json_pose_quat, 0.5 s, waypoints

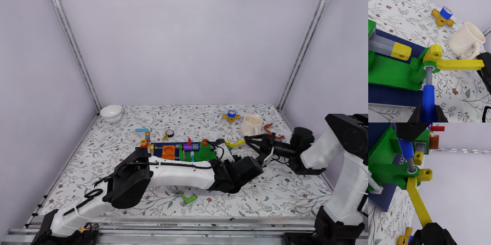R 350 -253 118, 47 88 -9, 0 11 99, 19. L 279 -165 87, 87 -22 -44, 3 -87 49, 12. Camera -173 6 660, 77 2 -64, 1 -100 -2
{"right": {"position": [0.350, -0.253, 0.118], "rotation": [0.181, 0.159, 0.722, 0.649], "gripper": 0.019}, "left": {"position": [0.279, -0.165, 0.087], "rotation": [0.210, 0.837, 0.137, 0.487], "gripper": 0.012}}

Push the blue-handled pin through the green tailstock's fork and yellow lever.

{"right": {"position": [0.350, -0.254, 0.118], "gripper": 0.000}, "left": {"position": [0.289, -0.164, 0.088], "rotation": [0.213, 0.836, 0.141, 0.486], "gripper": 0.000}}
